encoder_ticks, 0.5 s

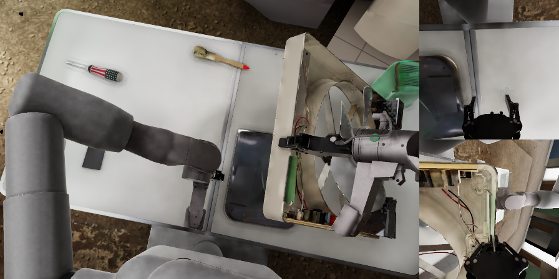R joints 103 76 -94 -121 7 -45 48, 313 -95 365, 6 73 -68, -2 68 73, 3. L joints -86 21 125 -108 16 3 -58, 261 56 23, 0 2 -100, -2 100 2, 70. Camera 159 20 1019, 20 4 -98, 19 -98 0
3219,2910,982,666,2124,1537,2590,3,1072,2281,3474,818,2227,2085,1393,70

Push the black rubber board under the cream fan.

3219,2910,982,666,2124,1537,2590,0,1090,2268,3481,841,2236,2088,1403,70
